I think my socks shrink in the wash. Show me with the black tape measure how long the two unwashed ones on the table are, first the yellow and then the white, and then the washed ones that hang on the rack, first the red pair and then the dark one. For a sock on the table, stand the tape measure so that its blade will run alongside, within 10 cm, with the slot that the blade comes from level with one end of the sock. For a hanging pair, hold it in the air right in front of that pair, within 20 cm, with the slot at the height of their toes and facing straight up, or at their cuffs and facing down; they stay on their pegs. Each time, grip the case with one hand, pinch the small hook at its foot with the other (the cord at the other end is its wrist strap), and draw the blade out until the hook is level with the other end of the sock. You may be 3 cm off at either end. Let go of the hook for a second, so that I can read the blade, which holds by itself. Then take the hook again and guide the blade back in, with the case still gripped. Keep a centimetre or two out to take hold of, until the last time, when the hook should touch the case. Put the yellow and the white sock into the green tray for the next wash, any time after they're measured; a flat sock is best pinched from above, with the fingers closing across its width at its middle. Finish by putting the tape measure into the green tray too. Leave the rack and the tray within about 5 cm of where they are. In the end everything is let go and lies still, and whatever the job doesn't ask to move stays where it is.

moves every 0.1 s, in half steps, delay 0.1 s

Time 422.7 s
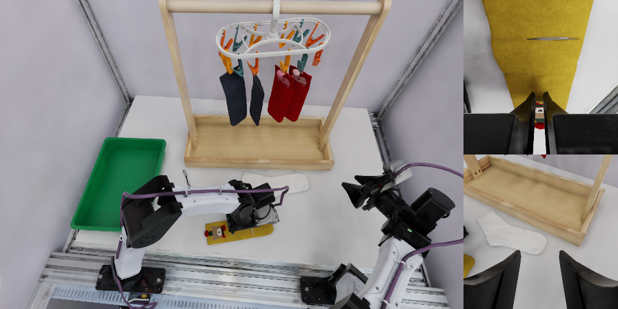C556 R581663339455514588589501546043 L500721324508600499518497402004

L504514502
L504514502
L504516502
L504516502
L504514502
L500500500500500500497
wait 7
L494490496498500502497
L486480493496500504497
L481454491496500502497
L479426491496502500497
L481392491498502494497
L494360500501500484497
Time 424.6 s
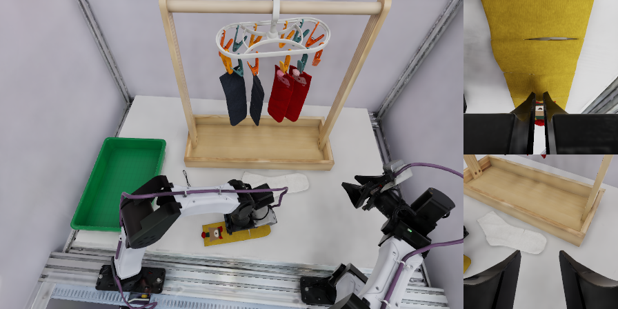C556 R581663339455514588589501546043 L497719322504600497518496402004

L509338510505500474497
L517332515506498468497
L507340518506492466497
L495348518506488466497
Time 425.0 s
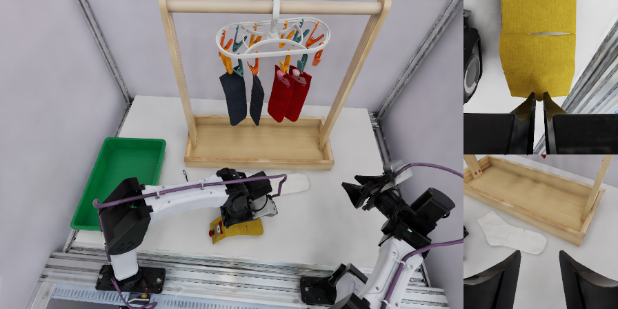C556 R581663339455514588589501546043 L497701323512599500519497402004

L475354521508478464497
L465354526510472461497
L454358532512466459497
L446364535514464457497
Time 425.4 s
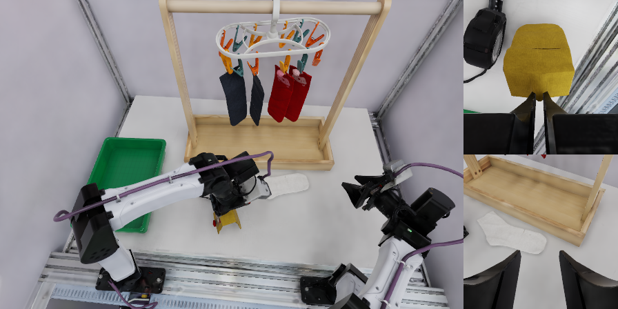C556 R581663339455514588589501546043 L492684327525597506528499404004

L438390539512462463497
L434412538512464469497
L443440529509470478497
L437466527505472484497
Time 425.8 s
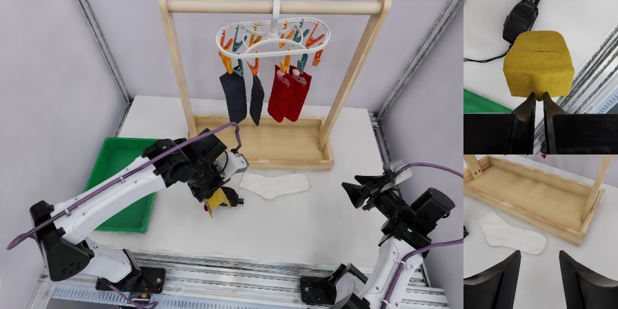C556 R581663339455514588589501546043 L482669333537591520546501411004

L431480528503472488497
L426484532503470488497
L424480536507470488497
L426478536509470485497
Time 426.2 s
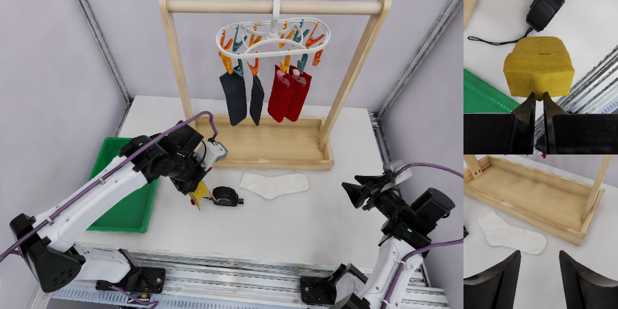C556 R581663339455514588589501546043 L469668338534590526560500420004

L428478536511472485497
L428480540511472485497
L430478544513472485497
L432478548515474487497
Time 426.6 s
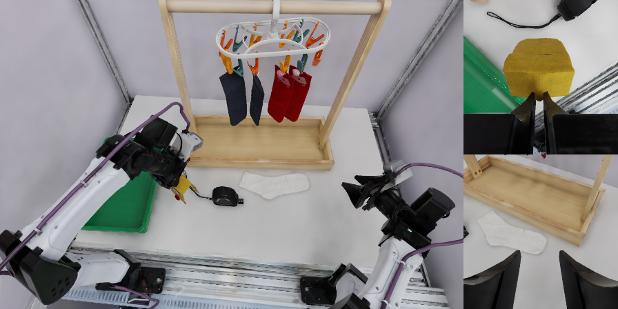C556 R581663339455514588589501546043 L455669343530590533575499434004

L433478550517474489497
L433476552519474489497
L431476552519474489497
L429474554521474489497
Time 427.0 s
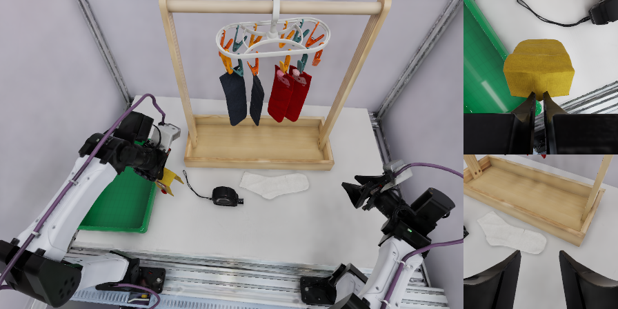C556 R581663339455514588589501546043 L442669348525589539586499449004

L427474554522474491497
L427474556522474493497
L427474558522474493497
L427476564524476495497
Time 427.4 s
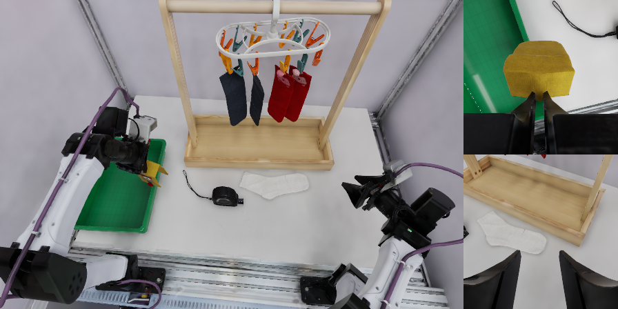C556 R581663339455514588589501546043 L429668354518586547594499466004

L427478568524476495497
L449476559522484497497
L451484563522486497497
L449490567524484499497
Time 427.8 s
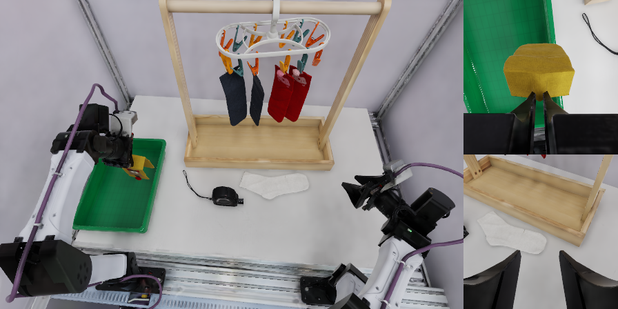C556 R581663339455514588589501546043 L418669359511585552598499481004

L440496571524482499497
L446518571522482499497
L456536568518486499497
L465544564516490499497
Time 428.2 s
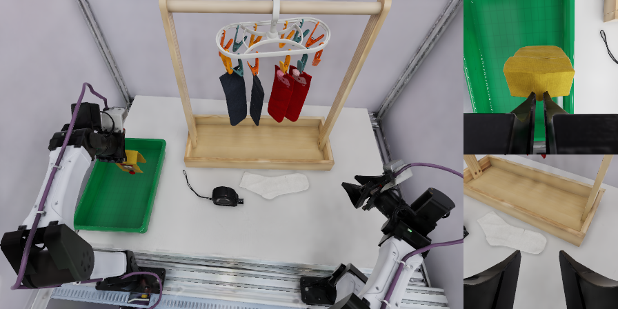C556 R581663339455514588589501546043 L410673365506583556599499490004

L473550565514492499497
L480550567516494501497
L484552567514494501497
L487558565514496501497
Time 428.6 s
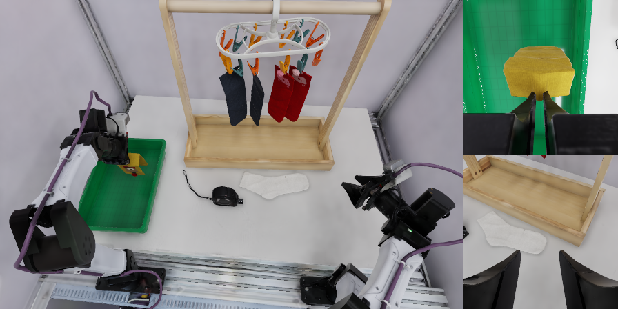C556 R581663339455514588589501546043 L407686370505584554600498493004

L491558565514496501497
L493546556514498501497
L495540548514498501497
L494540538512498501497
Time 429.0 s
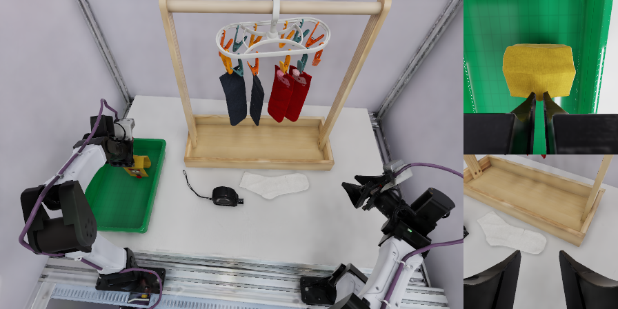C556 R581663339455514588589501546043 L406698375505585553600498494004

L496538532512498501497
L497538518
L499530512504498502497
L497512518508500502497
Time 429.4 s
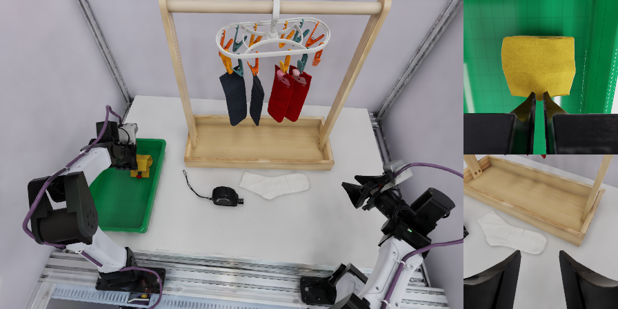C556 R581663339455514588589501546043 L406706376505585552600497494004

L497506522510500501497
L499508520508500502497
L499508518508500502497
L499504516508500502497
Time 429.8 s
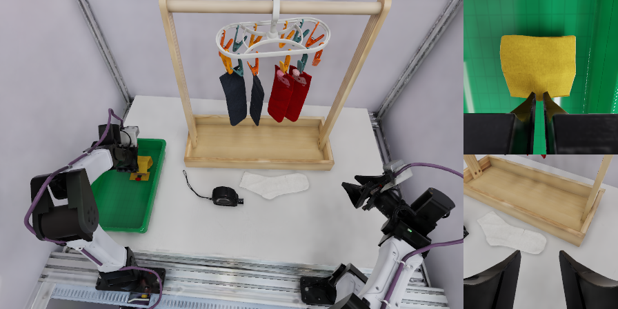C556 R581663339455514588589501546043 L406709376505585552600497495004

L499504516508500502497
L499506514
L499508514506500500497
L499502516
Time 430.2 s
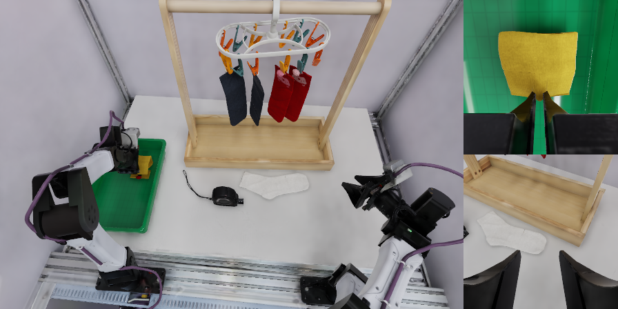C556 R581663339455514588589501546043 L406711376505586551600497495004

L499496518506500500497
L499490518508500502497
L499488520508500502497
L499486520510500501497
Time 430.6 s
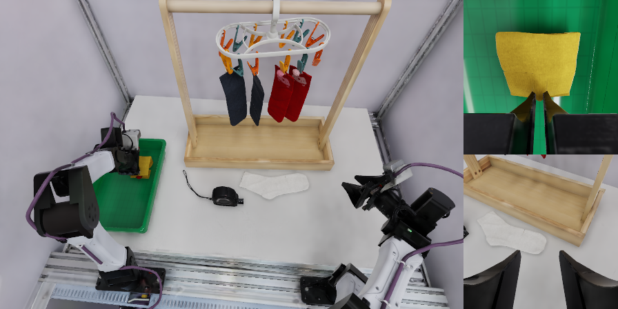C556 R581663339455514588589501546043 L406713376505586550600497495004

L499486520510500501497
L499488518508500502497
L499488516508500500497
L501490510
L500492508
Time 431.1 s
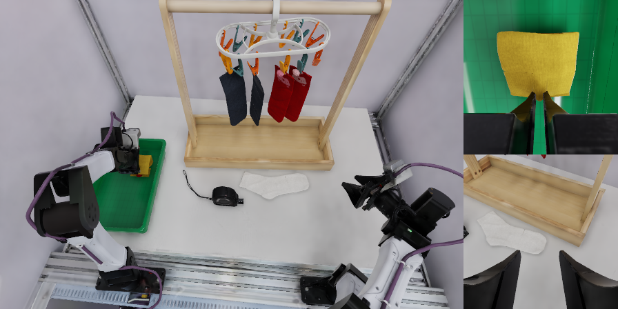C556 R581663339455514588589501546043 L406712377505585552600498494004

L500494504
L500496502
L500496502
L500496500
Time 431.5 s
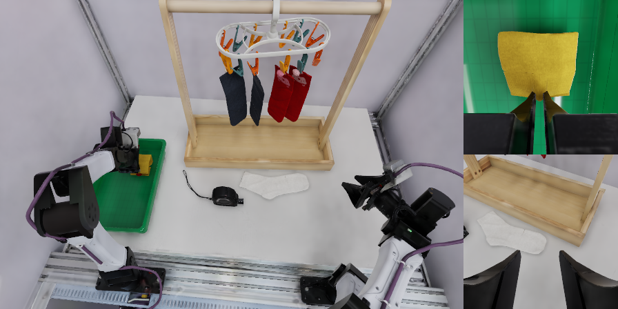C556 R581663339455514588589501546043 L406712378505584553600498495004

hold
hold
hold
L502496500
L502496502
L502496500
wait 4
L500498500500500500540
L500498500500500502540
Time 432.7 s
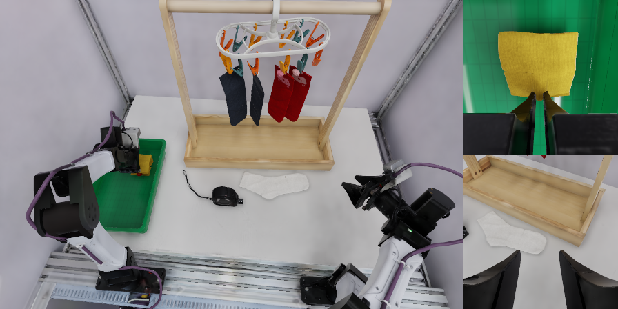C556 R581663339455514588589501546043 L406712378505584553600497494007

L500498500500500502534
hold
hold
hold
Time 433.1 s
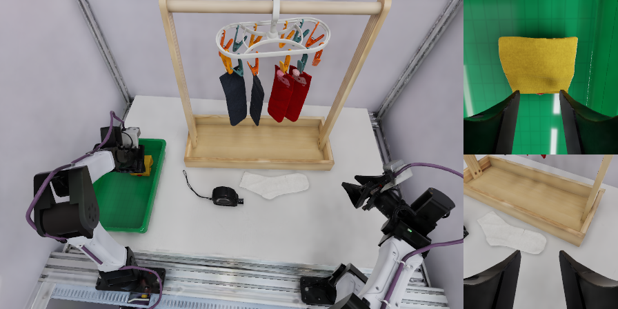C556 R581663339455514588589501546043 L406712378505584554600497494044

hold
L501498476490500501500
L504496454480500499500
L503470438476500499500
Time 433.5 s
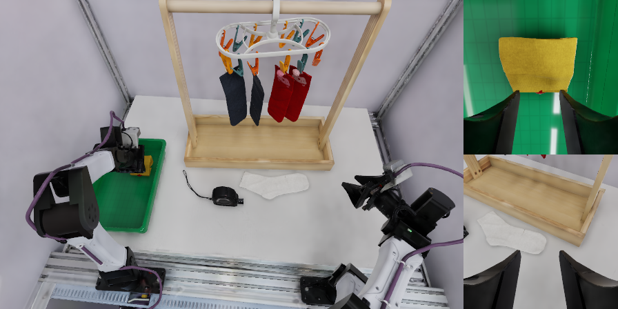C556 R581663339455514588589501546043 L406711377506585553600497494044

L500446430476502499500
L509420437482506503500
L519406443484512505500
L541424448484522507500
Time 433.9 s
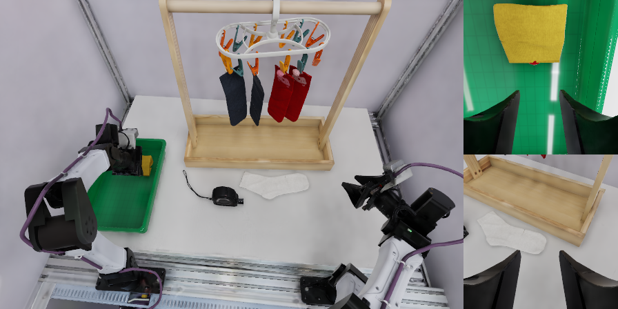C556 R581663339455514588589501546043 L408703369507588546600495494044

L561446449480530507500
L558474453478528505500
L562484459478530505500
L562480469482530507500
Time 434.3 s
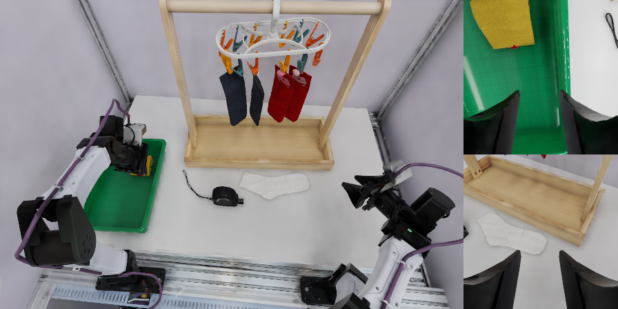C556 R581663339455514588589501546043 L417693364511590541598496482044

L565476479488532507500
L575476488492534504500
L576480492496534504500
L576484496496532504500
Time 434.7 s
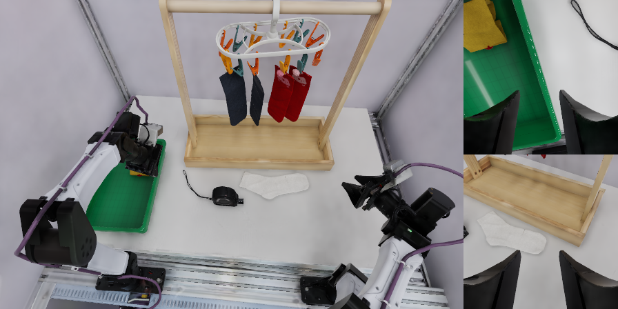C556 R581663339455514588589501546043 L429689362516592536594496467044

L582492500498532502500
L584498502498532500500
L584508504498532500500
L589516507496532500500
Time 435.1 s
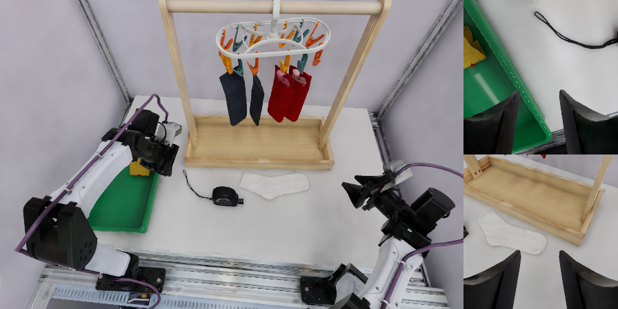C556 R581663339455514588589501546043 L442686362522591535588497452044

L593518509498532498500
L597518513500532496500
L599516515502534494500
L603514517502534494500
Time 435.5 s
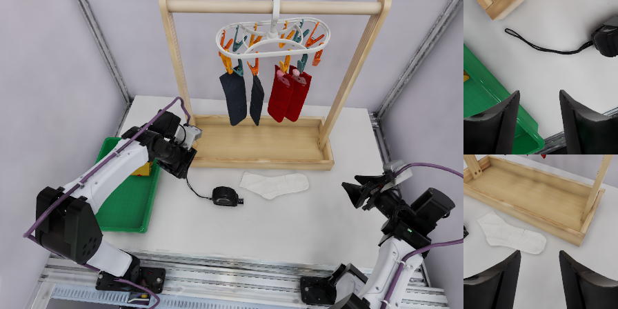C556 R581663339455514588589501546043 L456687361527591530580496440044

L603514519502534494500
L605516518504536494500
L605518516504536494500
L603518515502536494500
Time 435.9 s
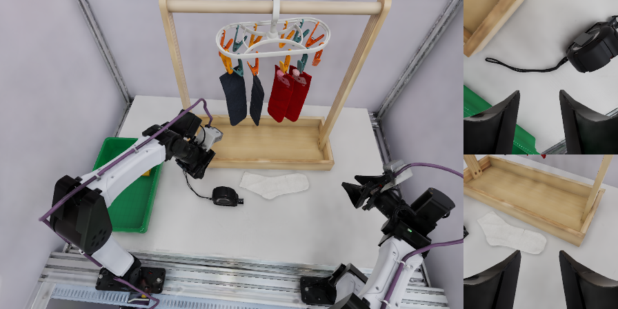C556 R581663339455514588589501546043 L471688362534590527569495428044

L603518513502536494500
L605518512502536494500
L603518511502536496500
L605520508502538496500
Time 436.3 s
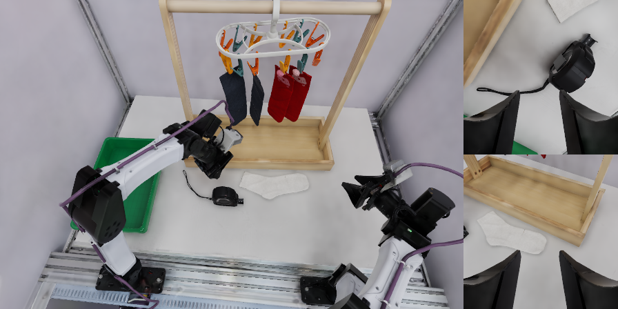C556 R581663339455514588589501546043 L485689363540589522557495418044

L605522508502538496500
L598524505500536496500
L598526503498536496500
L598528501498538498500
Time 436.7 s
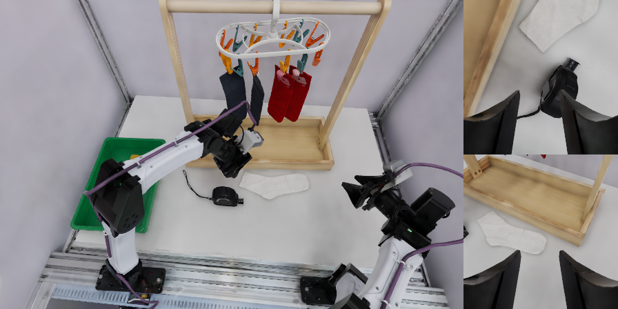C556 R581663339455514588589501546043 L501689365545587518543496410044

L590530497496536498500
L590532493496536500500
L590534491496536500500
L578532494496532500500
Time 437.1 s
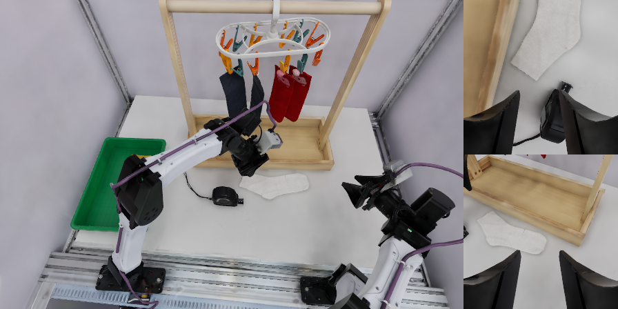C556 R581663339455514588589501546043 L516690366550586512530496405044

L580534498498530500500
L578538500498528500500
L562536501498522500500
L556556499498518502500
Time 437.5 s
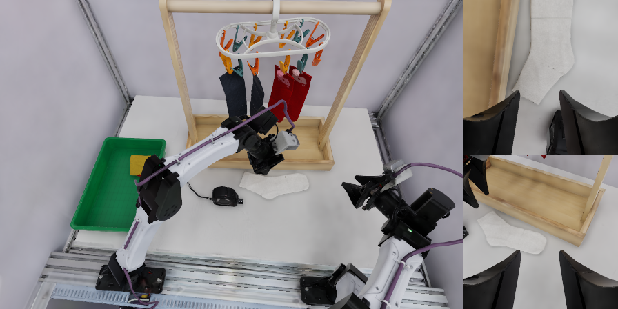C556 R581663339455514588589501546043 L529690368554584509518499402044

L550572495498516506500
L546590496496512508500
L538600492495510510500
L523600489495508512500
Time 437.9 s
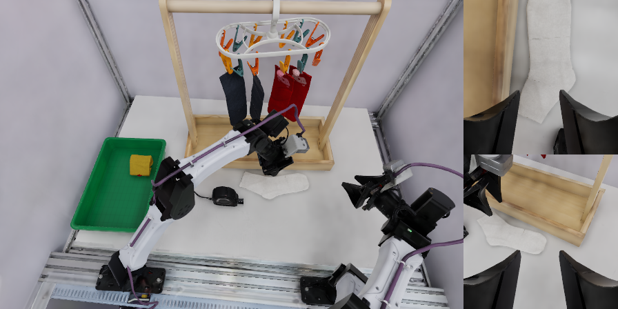C556 R581663339455514588589501546043 L536696368554584507513499401044

L516574497498506508500
L516560503500504504500
L516552505
L516558505500504504500
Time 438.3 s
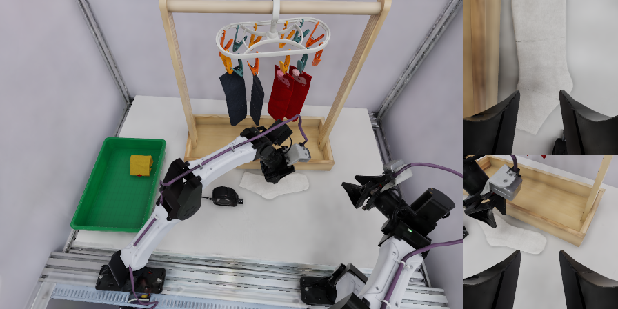C556 R581663339455514588589501546043 L538704367551586503512497401044

L512566501498504508500
L510570497499504510500
L508562498498504508500
L506550498500504506500
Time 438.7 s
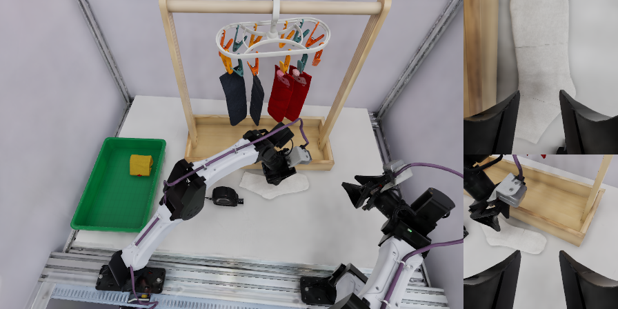C556 R581663339455514588589501546043 L540708367550586503511497401044

L508546500
L508550502500502506500
L506552500498502506500
L504550498498502508500
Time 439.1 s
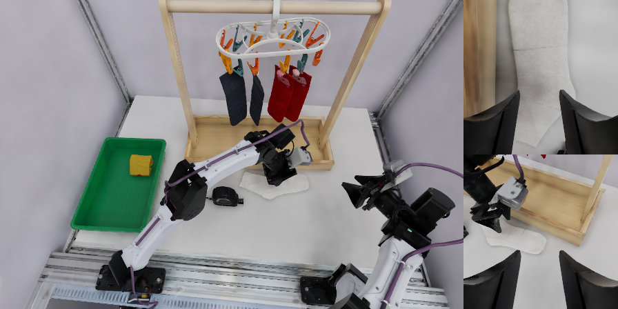C556 R581663339455514588589501546043 L540709366550586503511497401044

L504544500498502506500
L504534502
L502530502
L502532500
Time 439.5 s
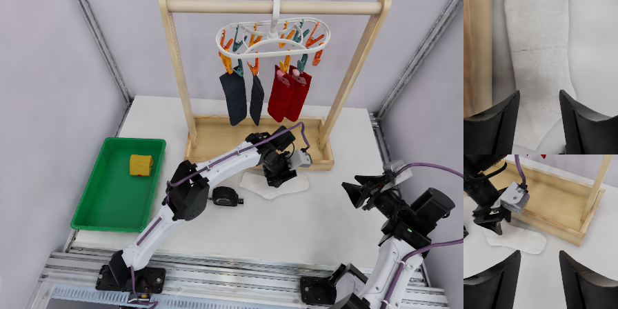C556 R581663339455514588589501546043 L541711366550587502511497401044

L500530500
L500524500
L502510500
L502496502
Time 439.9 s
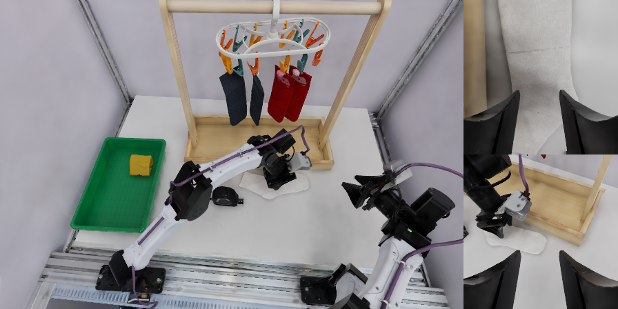C556 R581663339455514588589501546043 L540716366547588501511495401044

L502490502
L502490502
L502492502
L502492502
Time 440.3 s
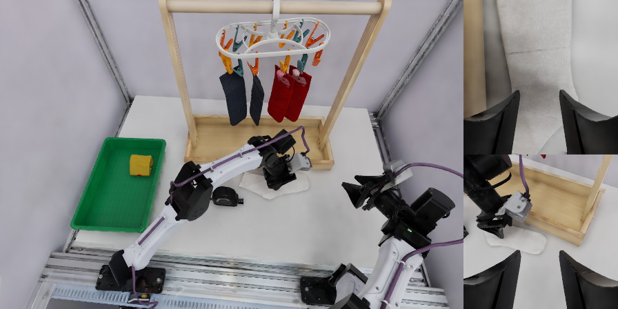C556 R581663339455514588589501546043 L541716366547588501510496401044

L502492502
L502492502
L502494502
L500494502
L500494502
L500496500
L500496500
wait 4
L500500500
L502504502502500500500
L502514500
L502524496502500504500
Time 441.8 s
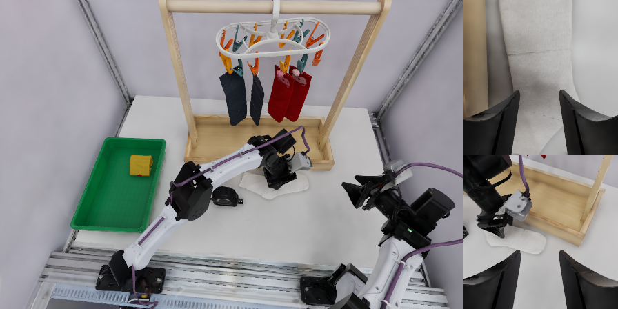C556 R581663339455514588589501546043 L541716367548588502510497401044

L500536492
L497546486498500508500
L493552484496500508500
L491552484494500508500
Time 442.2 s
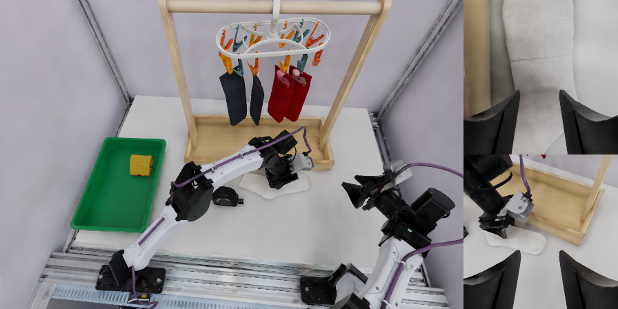C556 R581663339455514588589501546043 L543716367549587504510499400044

L487558487495500510500
L487560487493498510500
L487562487493498510500
L487566485493498510500
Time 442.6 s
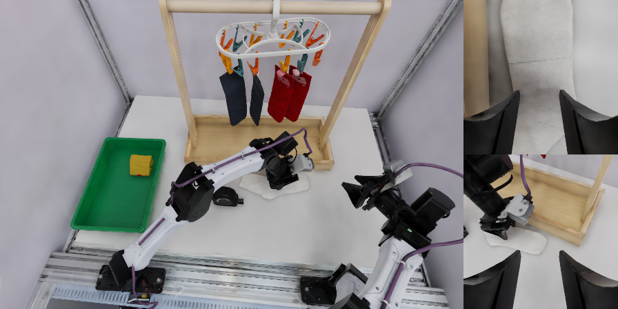C556 R581663339455514588589501546043 L543717367549587505509500400044

L485570483491498513500
L485572483491498513500
L485570483491498513500
L485566485491498513460
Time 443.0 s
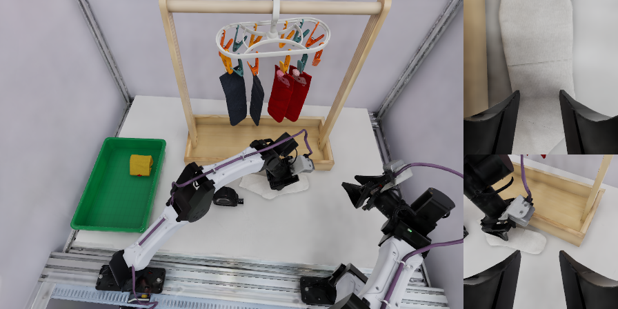C556 R581663339455514588589501546043 L544718367549587505509500400044

L487564485491498511460
L485562487491498511470
L487558487493498510500
L485558487493500510500
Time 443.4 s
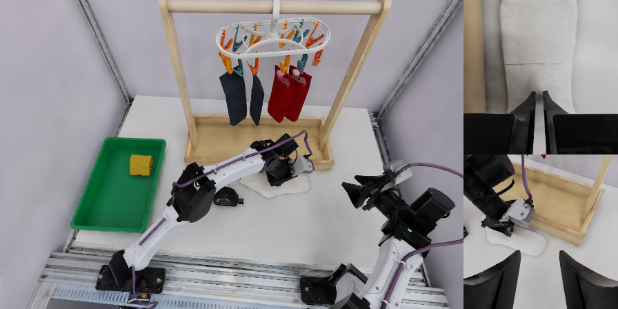C556 R581663339455514588589501546043 L544719366549587504510500400004

L485558487493500510500
L485558489493500510497
L485558489493500510497
L485556489493500510497
L485556489493500510497
L500500500500500500497
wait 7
L498494496498500498497
L498484494
L493458490496502494497
L489434489494502492497
L485398489493500486497
L485364485493500482497
L479332491495496478497
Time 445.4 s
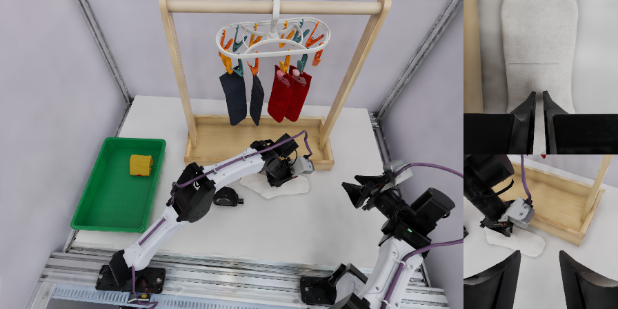C556 R581663339455514588589501546043 L543717365549587503509498400004

L482350497497496480497
L476352501497492482497
L460360498493484488497
L443354491492478492497
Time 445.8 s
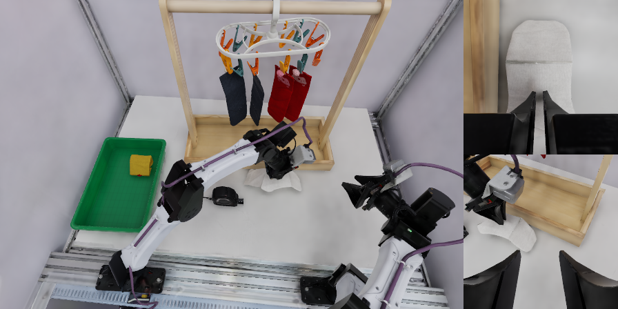C556 R581663339455514588589501546043 L542702365554584504509498400004

L454366492495480490497
L437346491498476492497
L423342488500470496497
L429378488498474500497
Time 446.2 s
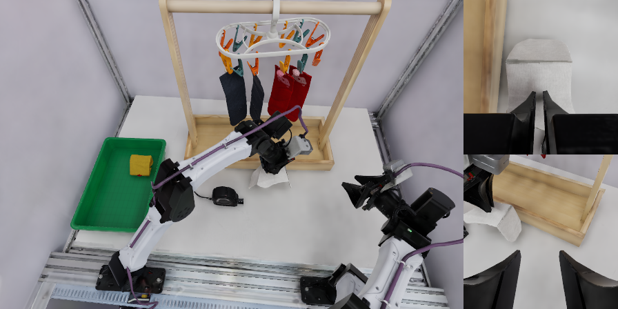C556 R581663339455514588589501546043 L536690364555584505516496401004

L421372492500470498497
L420366496504468496497
L412366501506464494497
L408360507507464490497
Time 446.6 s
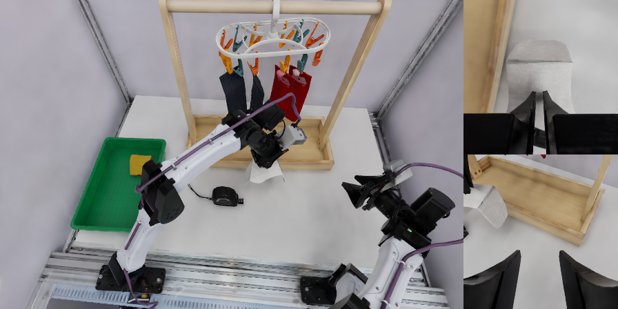C556 R581663339455514588589501546043 L528677363553584511527496404004

L398384505507464490497
L388418500504464494497
L408456497500472498497
L414468501500472496497
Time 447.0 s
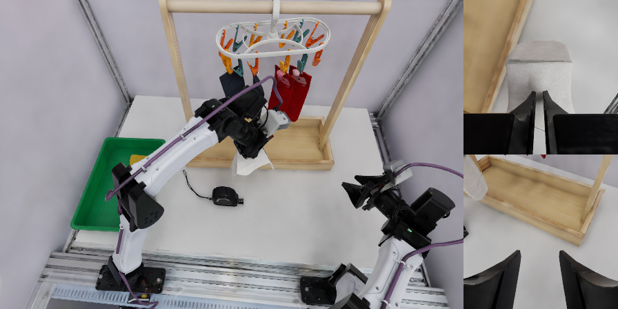C556 R581663339455514588589501546043 L514663363552583521540498408004

L418474504502474496497
L410478501502472496497
L400466503504470494497
L400460505508470492497
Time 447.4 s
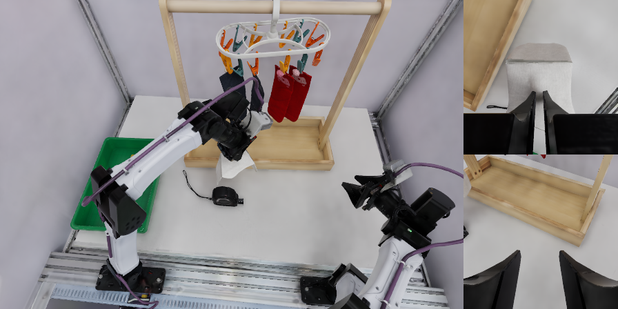C556 R581663339455514588589501546043 L502665362547585524548497413004

L398462503508470492497
L396468502506470492497
L398474501504470494497
L400476501504470494497
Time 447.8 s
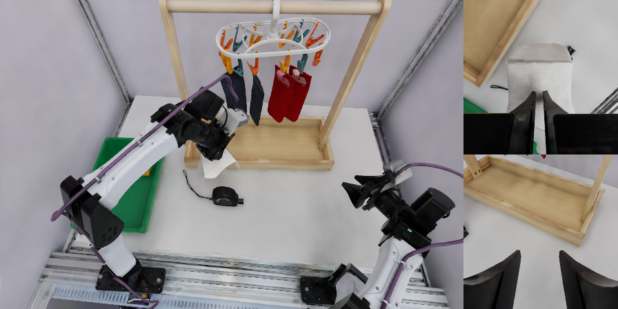C556 R581663339455514588589501546043 L487663362545584530559498419004

L400478499504472494497
L398480497504472496497
L400480497504472496497
L400482497506472496497
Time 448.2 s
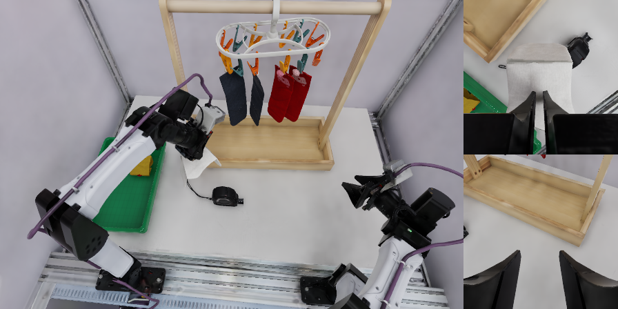C556 R581663339455514588589501546043 L472663362541584536569498427004

L400486493504474496497
L401488491504476496497
L402484493504476496497
L403486491504478496497
